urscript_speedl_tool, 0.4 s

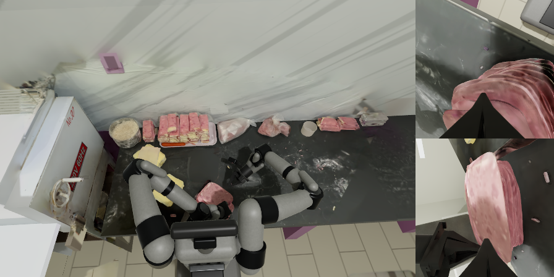R 95 1067 447, -75 46 -47, 39 89 25, 0. L 70 1101 314, 40 90 19, -82 44 -37, 0. Camera 1180, -1 82 57, 100 1 0

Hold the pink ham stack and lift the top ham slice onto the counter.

speedl(in_tool([0.002, 0.024, 0.000, 0.19, 0.01, 0.00]), a=5) # right
rq_move(193) # right
speedl(in_tool([0.000, 0.000, 0.000, 0.00, 0.00, 0.00]), a=5) # left
rq_move(255) # left
